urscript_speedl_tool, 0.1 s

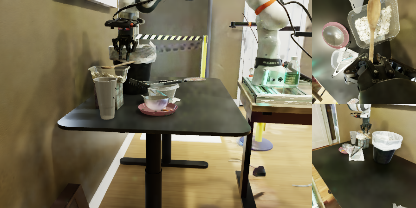R -162 153 1435, -8 100 -1, -91 -7 41, 39. Camera 388, 0 27 96, 100 0 0

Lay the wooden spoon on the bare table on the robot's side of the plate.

speedl(in_tool([-0.001, -0.003, 0.035, 0.00, 0.00, 0.00]), a=5)
rq_move(159)
